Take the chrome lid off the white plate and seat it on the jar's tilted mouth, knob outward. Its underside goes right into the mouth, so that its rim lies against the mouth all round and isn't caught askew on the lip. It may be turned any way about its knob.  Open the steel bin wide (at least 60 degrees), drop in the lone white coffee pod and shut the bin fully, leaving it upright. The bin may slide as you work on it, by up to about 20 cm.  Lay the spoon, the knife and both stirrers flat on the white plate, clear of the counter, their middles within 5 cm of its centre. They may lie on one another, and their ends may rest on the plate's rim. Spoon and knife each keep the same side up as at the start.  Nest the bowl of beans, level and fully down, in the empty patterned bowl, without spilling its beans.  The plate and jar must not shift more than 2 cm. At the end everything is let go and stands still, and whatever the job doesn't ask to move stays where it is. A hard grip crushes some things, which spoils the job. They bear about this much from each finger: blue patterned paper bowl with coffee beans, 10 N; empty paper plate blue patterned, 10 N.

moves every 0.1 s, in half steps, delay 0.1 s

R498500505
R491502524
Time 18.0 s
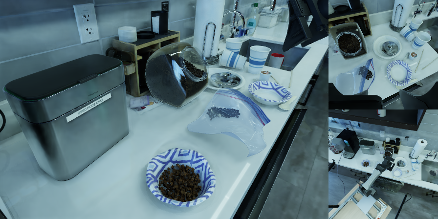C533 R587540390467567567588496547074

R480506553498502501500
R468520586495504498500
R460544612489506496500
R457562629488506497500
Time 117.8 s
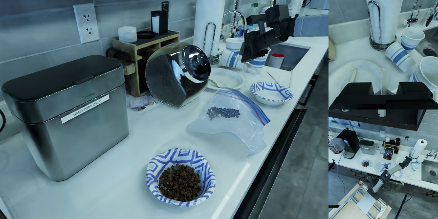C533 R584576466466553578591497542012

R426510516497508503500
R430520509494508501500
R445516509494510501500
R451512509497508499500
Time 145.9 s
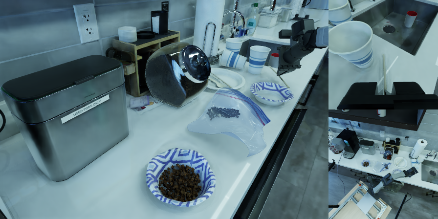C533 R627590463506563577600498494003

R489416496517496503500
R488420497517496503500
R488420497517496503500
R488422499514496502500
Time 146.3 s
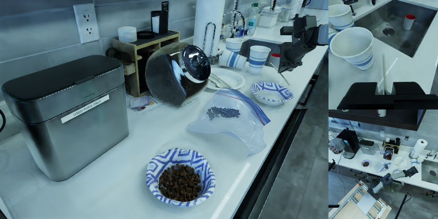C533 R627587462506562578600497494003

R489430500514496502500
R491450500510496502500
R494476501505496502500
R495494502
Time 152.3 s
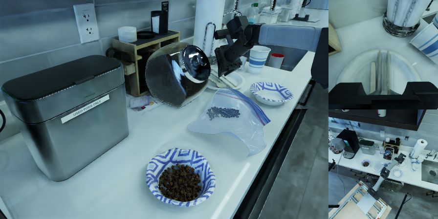C533 R562586456477570567591491541030

R504360450523480483500
R505374438521476478500
R507380422521472473500
R497376416524468474506
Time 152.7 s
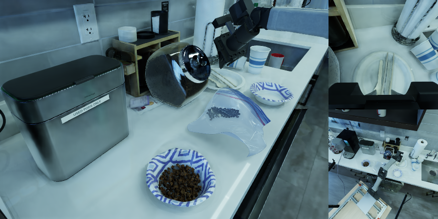C533 R560574448474569568584481551034

R494374413526466475506
R495386419526468480506
R499404430525472482500
R504420441521478484500
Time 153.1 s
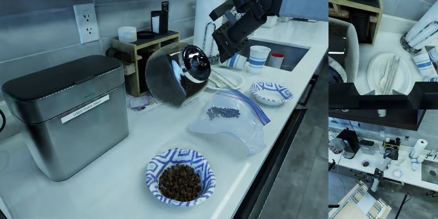C533 R555562434468567567569468565041

R510436465517488490500
R511442471516490493500
R513444470515492495500
R510442469514492498500
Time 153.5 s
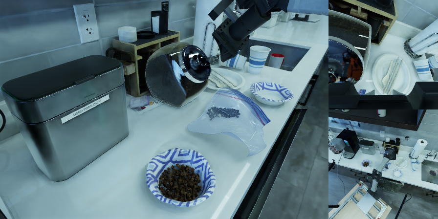C533 R554559428466567566559461571042

R507436473515494500500
R509436476515496500500
R512440477513496501500
R512446477513496501500
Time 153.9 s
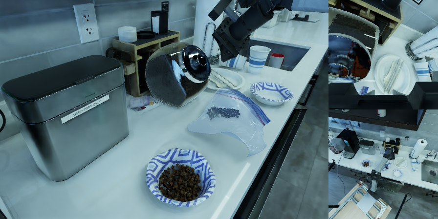C533 R552557424464566565555458573042

R514448476513496501500
R512448477513498501500
R511446486512500503500
R513446490512502503500
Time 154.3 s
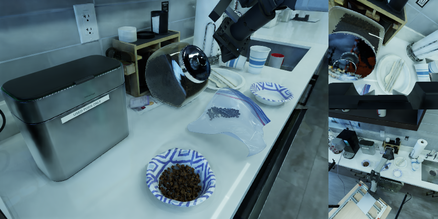C533 R552556422463567565551457574042

R515448495511504504500
R517448494511504506500
R515448495511504506500
R517450494511504506500
R514456496511504504500
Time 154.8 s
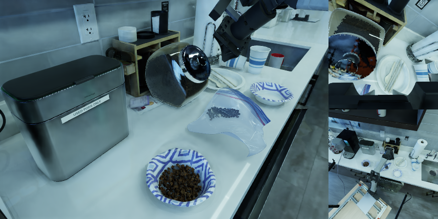C533 R552553421462565566551455573042

R510472498505502502500
R504494500
R501506502
R501506502
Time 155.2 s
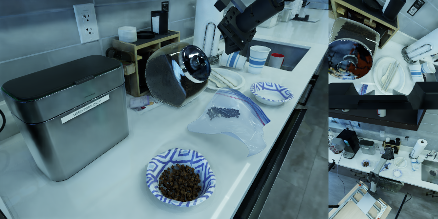C533 R554549420462562569553454571042

R501506502
R501506502
R499504503
R499504503
R497504503
R497502503
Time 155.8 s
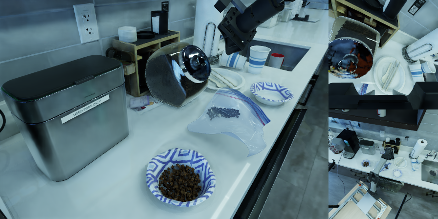C533 R554549420462563568552454572042

R497502503
R497502503
R492502497502498499500
R478506481503490497500
R461512456507478490500
R439520422511462484500
R430528382514450476500
R428516359520440476500
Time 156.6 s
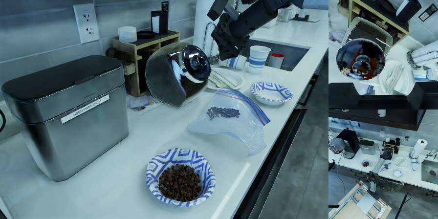C533 R546554414457563564540450577042

R433508340526432475500
R443514328532424475500
R456528318536420473500
R471540313538418472500
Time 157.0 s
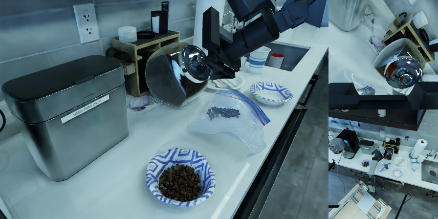C533 R530559383439562550497436577042

R487548313541416473500
R504552318544416476500
R518552330544420480500
R530554346544424485500
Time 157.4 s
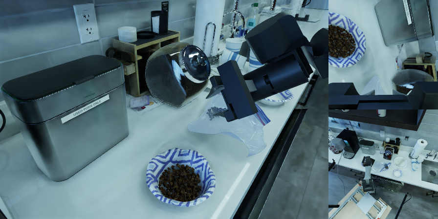C533 R527567354429562532461427556042

R536552365541430488500
R543550386537438490500
R541542410532448494500
R536532434527460497500
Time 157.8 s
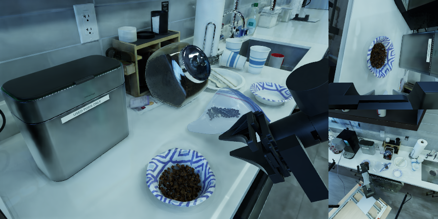C533 R531576328423562513440422519042

R528522459519474498500
R520512480513486499500
R513506494507494501500
R513504499
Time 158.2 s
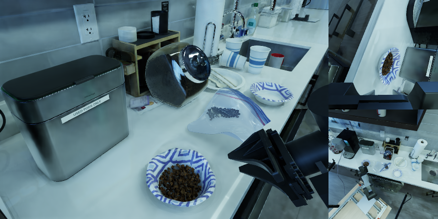C533 R533578323423563509438422506042

R513506499
R514508498
R514508498
R510506498
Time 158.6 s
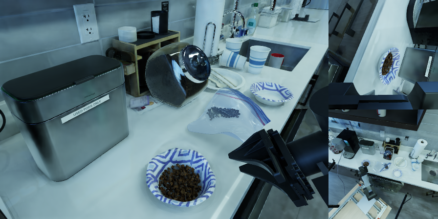C533 R534578323422562509438422505042

R505502498
hold
hold
hold
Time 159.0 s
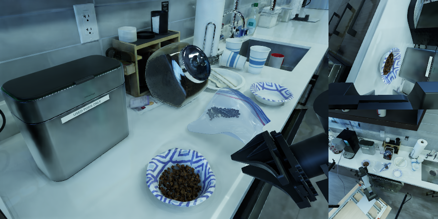C533 R535579323422562509438422505042

hold
R483510501
R466520502499500503500
R458536504
R463550506499498494500
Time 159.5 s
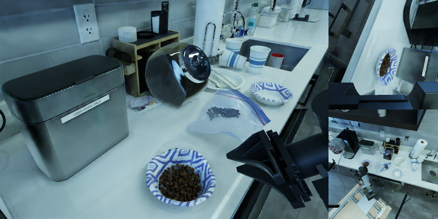C533 R531578323419559509442419505042

R469550505499498492500
R472546506499498492500
R473544508499500492495
R472540506499498494495
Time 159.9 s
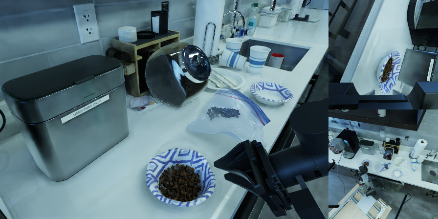C533 R526584323420560510441420504041

R470534507498498495495
R470528507498498496495
R469522505497500497495
R469514503497500499495
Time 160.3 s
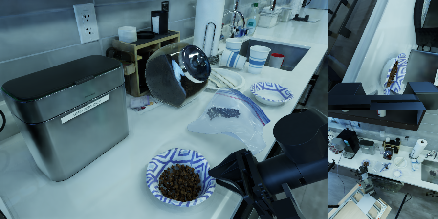C533 R524590324422562510439421504029

R469506505497500499495
R467498504
R471494504496500502495
R476494504496500502495
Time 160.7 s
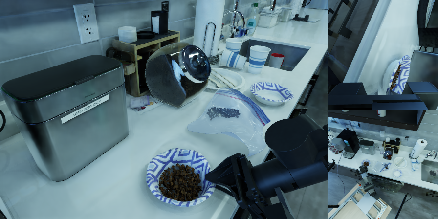C533 R522593324423563510437422504022

R478492505497500503495
R478496505496498502495
R480496505496498502495
R486500502497498499495
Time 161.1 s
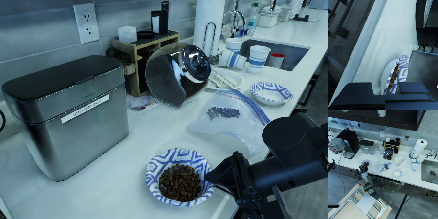C533 R521592324422562510438422505012

R490498498498498501495
R495498498
hold
hold
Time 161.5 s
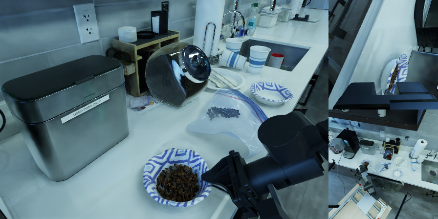C533 R519592324422562509438421505008

hold
R504484498501500497500
R506466499500500496500
R511438500
R514414498
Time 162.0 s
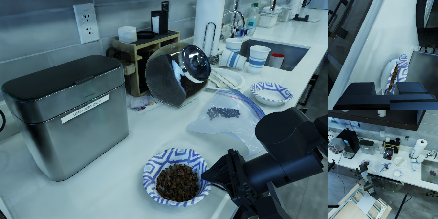C533 R520591324425565508435424505007

R513386499500502509500
R505362498499502513500
R505352498501502517500
R508354499501502517500
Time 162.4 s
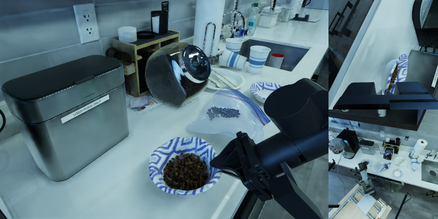C533 R522578324428569508431427504007

R511358500501502517500
R510358498499502518500
R507394497499502518500
R505430498500502515500
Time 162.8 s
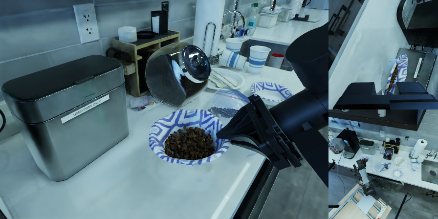C533 R523560324426566508434425505007

R510466498500502509500
R510480498
R507478497501502506500
R507478497501502506500
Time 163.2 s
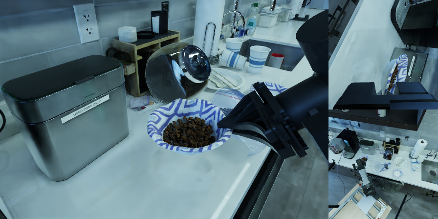C533 R523556324424564508436423505007

R507478497501502506500
R507480501501502506500
R503488503
R502496504
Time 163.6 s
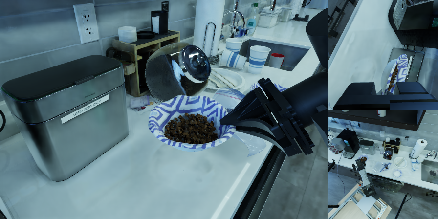C533 R524553324422562508438422504007

hold
hold
hold
hold
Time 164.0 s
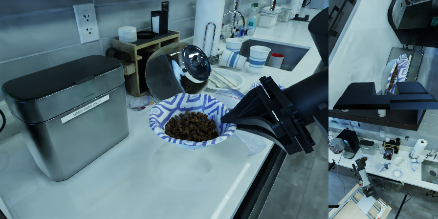C533 R524553324422562509438422505007

R501504508500504500500
R508506533500510500500
R520512570500520500500
R537522608500532500500
R561534641500544500500
R584552659498552496500
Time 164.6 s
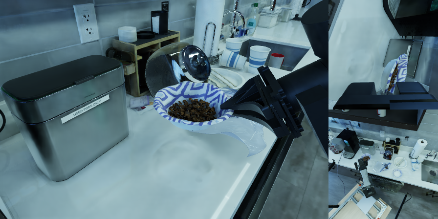C533 R527552336422559518442419512007

R609560670498558495500
R631562670498562496500
R652564660498566496500
R670564645498566496500
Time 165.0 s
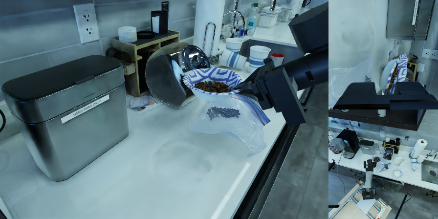C533 R544557365432558544451419531007

R682566627497566497500
R686566603497564497500
R683566576497562497500
R673564554497556497500
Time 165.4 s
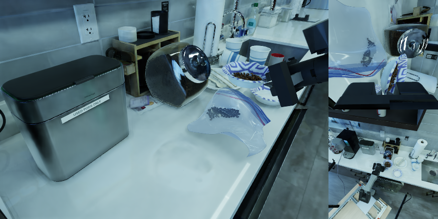C533 R574564388453557568468418546007

R656560535497550497500
R631556518497542497500
R601550505495532498500
R567542498495520498500
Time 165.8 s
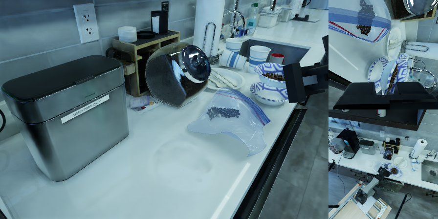C533 R599569395474555579482417552007

R538534496495510498500
R517530494495504498500
R510528493493502499500
R509530491493502499500
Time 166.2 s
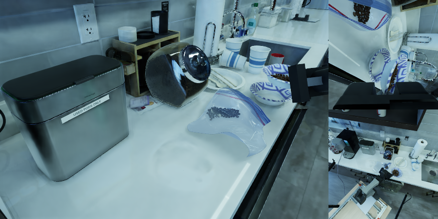C533 R605570396479555581486416553007

R509530491493502499500
R510530493494502496500
R508524494495500498500
R505514498
R502506499
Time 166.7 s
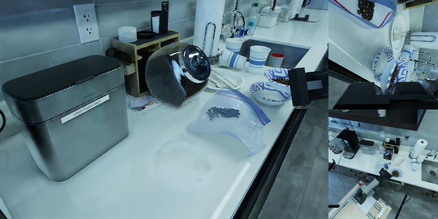C533 R606573395480557580486418555007

R496502500
R496502500
hold
hold
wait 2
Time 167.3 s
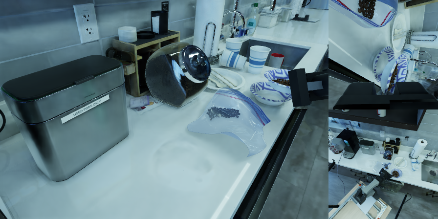C533 R606573395480557580486418556007

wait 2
R494510520
R489522540
R487538550494500496500
R492546550490500493500
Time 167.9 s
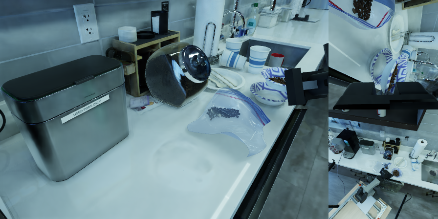C533 R605575399479556580487417554007

R493538547489500494500
R492526545491500495500
R490510542495500498500
R489502540496500500500
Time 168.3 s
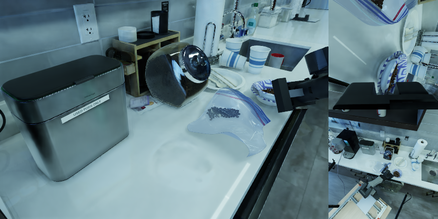C533 R604586403482564575483423562007

R493498534
R493498529500500500500
R495492524
R495490522
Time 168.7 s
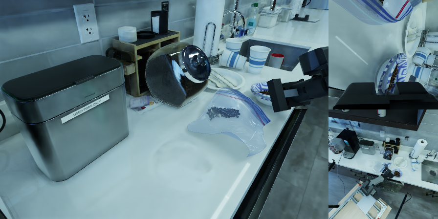C533 R603588406482566573483425564007

R496486520500500500507
R496486520501500502507
R496484520501500502511
R497488517500500500505
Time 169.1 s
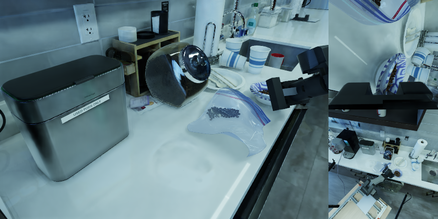C533 R603587407482565573483424563015

R500482504
R504480489497502499500
R506474480
R506464475
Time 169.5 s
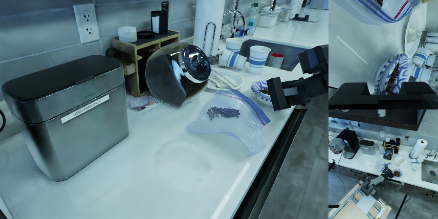C533 R603587406482567572481426565020

R506464475505502502500
R505468476506502504500
R505480476
R504492474503504501540
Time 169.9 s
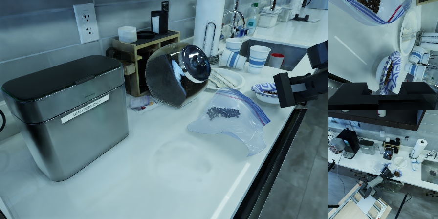C533 R604582403481565574482424562020

R502496475503504501540
R503498477503504501526
R504494480
R504494480503504501500
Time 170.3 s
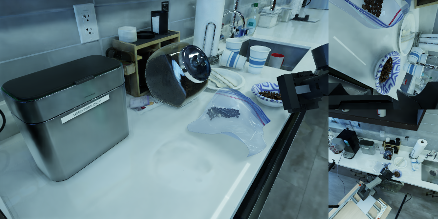C533 R604581399480563575482422561061

R505496482
R505500487
R505502491
R505504491
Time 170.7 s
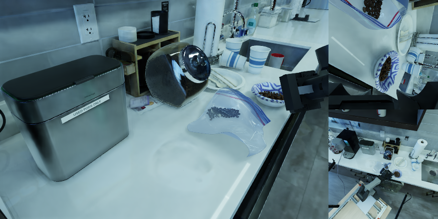C533 R604579398480562576483421559061

R506504493
R504504494
R502502495
R503502497
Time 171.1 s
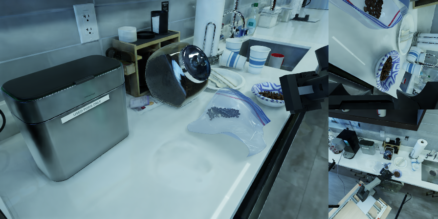C533 R604580397481562576483422560061

hold
hold
hold
hold
